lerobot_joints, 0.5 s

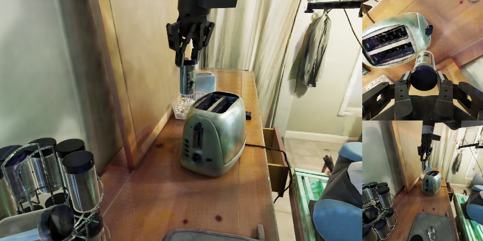R joints -205 -107 100 -94 -91 186, 426 -54 325, 17 -11 -98, 52 86 0, 42. Camera 267 509 437, 27 -86 -44, -96 -29 -3
{"j1.pos": -204.8, "j2.pos": -107.3, "j3.pos": 99.9, "j4.pos": -94.1, "j5.pos": -91.3, "j6.pos": 186.1, "grip.pos": 49}

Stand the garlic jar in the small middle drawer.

{"j1.pos": -229.5, "j2.pos": -104.9, "j3.pos": 100.3, "j4.pos": -95.8, "j5.pos": -84.4, "j6.pos": 152.0, "grip.pos": 2}
